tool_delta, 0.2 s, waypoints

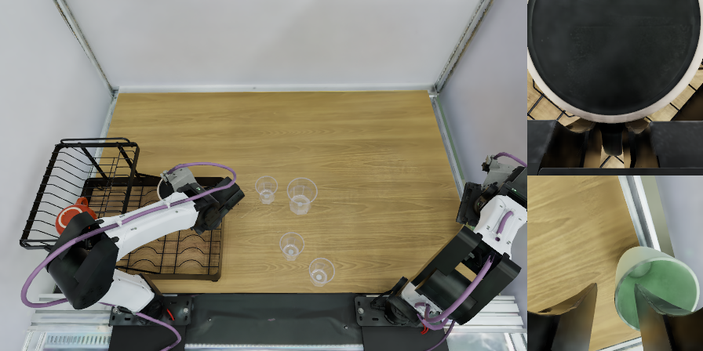R 507 870 374, 21 88 43, 94 -5 -34, 40. L -210 883 409, -48 68 55, 76 2 64, 16. Camera 969, -2 86 51, 100 2 0

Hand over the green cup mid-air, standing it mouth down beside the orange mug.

R503501503500501500460 L497500500500498499484
